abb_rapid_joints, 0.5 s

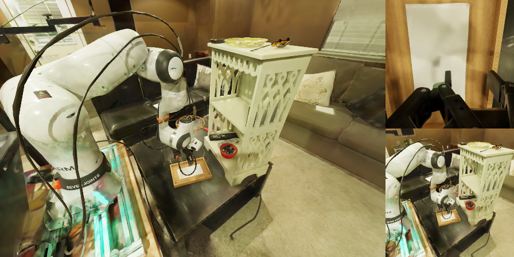R joints 22 71 -2 -112 -5 184 41, 445 180 56, 1 0 -100, 25 97 1, 46. Camera 138 -424 824, 40 71 -58, 86 -51 -3
MoveAbsJ [21.8,70.6,-1.9,-112.4,-4.8,184.2,40.8], vmax, fine, tool0;
g_MoveTo 46.1;

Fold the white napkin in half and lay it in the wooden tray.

MoveAbsJ [22.0,54.9,-1.9,-125.9,-5.1,181.6,40.5], vmax, fine, tool0;
g_MoveTo 84.9;
